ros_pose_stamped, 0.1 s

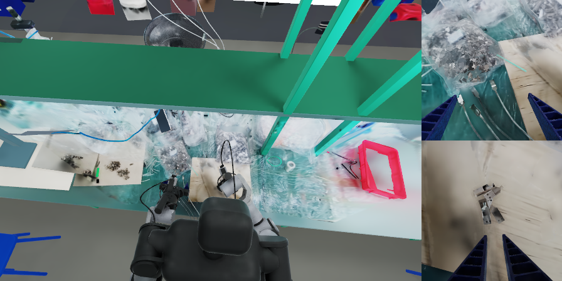R 364 -66 53, 30 10 -95, 42 -91 3, 23. L 342 222 109, 80 -12 -59, -15 -99 -1, 103. Camera 7 21 1367, 45 2 -89, 9 -100 2
right_pose: {position: {x: 0.3641, y: -0.0661, z: 0.0534}, orientation: {x: -0.963, y: -0.213, z: -0.161, w: 0.018}}
right_gripper: {position: 0.0227}
left_pose: {position: {x: 0.3418, y: 0.2217, z: 0.1085}, orientation: {x: 0.890, y: -0.068, z: 0.450, w: 0.031}}
left_gripper: {position: 0.1034}

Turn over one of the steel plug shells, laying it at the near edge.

right_pose: {position: {x: 0.3700, y: -0.0591, z: 0.0496}, orientation: {x: -0.964, y: -0.226, z: -0.135, w: 0.022}}
right_gripper: {position: 0.0220}
